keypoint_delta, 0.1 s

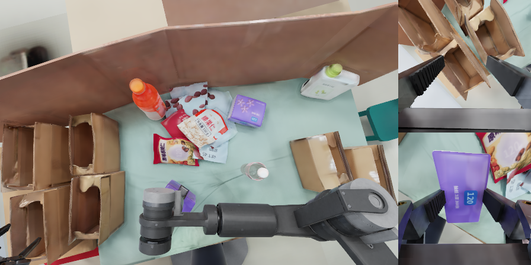R -77 709 -149, 0 100 1, 56 -1 83, 59. L -467 565 -206, -4 96 26, 87 16 -47, 75. Camera 868, 0 99 12, 100 0 0

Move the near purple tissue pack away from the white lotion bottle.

R500515499504500507497500495
